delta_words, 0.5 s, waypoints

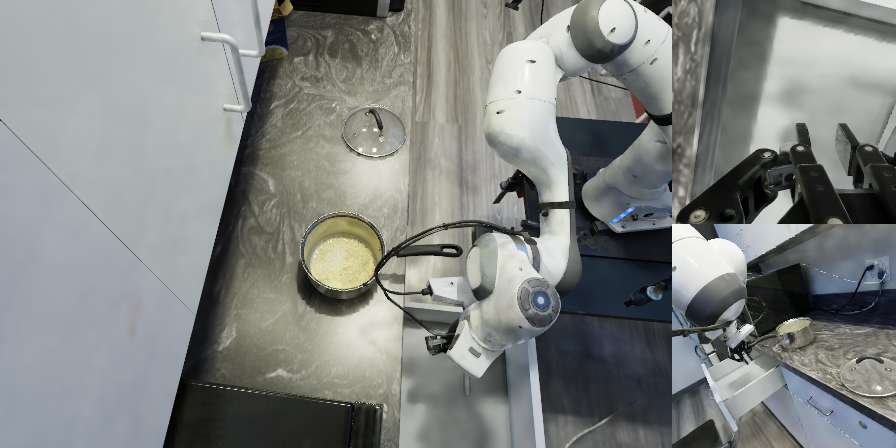R 230 958 194, -20 98 0, 97 20 12, 25. Camera 939, 1 89 45, 100 -1 0

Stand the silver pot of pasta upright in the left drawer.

R left 101 up 169 away 114 tipaway 4 ccw 20 tipleft 5 open 1
